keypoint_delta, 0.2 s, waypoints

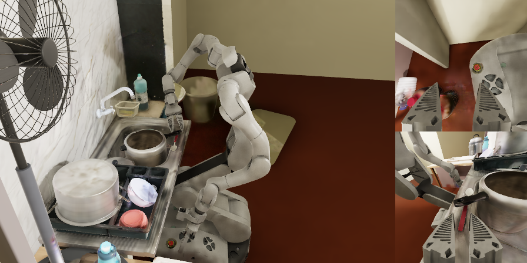R -122 1182 1729, 20 61 -77, -98 13 -15, 48. L -81 1540 1198, -37 92 -9, 17 17 97, 119. Base. Camera 1206, 0 56 83, 100 0 0

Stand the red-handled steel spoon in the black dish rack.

R500505498498501501507501502 L499500500500499499500499499 B500500500
